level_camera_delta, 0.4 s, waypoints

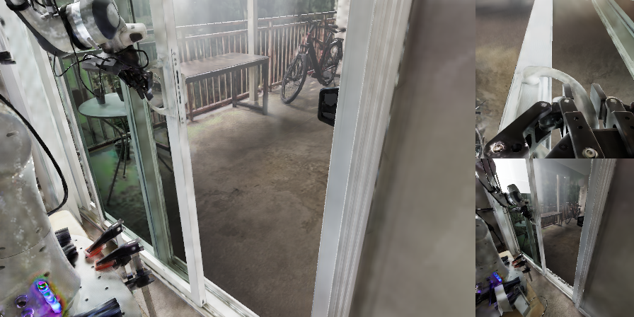R -296 267 963, 21 92 33, -85 0 53, 26. Camera 508, -1 46 89, 100 3 0

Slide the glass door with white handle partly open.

R490490490502501499524
